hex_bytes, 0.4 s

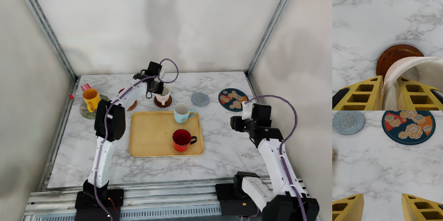R 343 736 460, -2 72 69, 100 0 3, 39. L -42 785 698, 17 81 56, 96 0 -29, 11. Camera 897, 1 82 57, 100 -1 0

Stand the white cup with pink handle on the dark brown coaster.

80080080080080080096780B8157F08017FD7F3FFF
